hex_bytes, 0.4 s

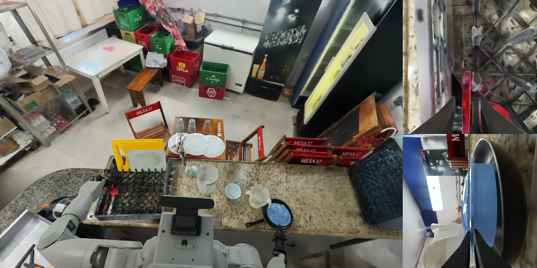R 596 1380 306, 29 11 95, -3 99 -10, 5. L -676 1356 596, -5 94 33, 100 5 2, 27. Camera 1439, 2 77 64, 100 -3 0

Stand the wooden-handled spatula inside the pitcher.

8128237E67D180A809CD581A7DB849800800800AF2
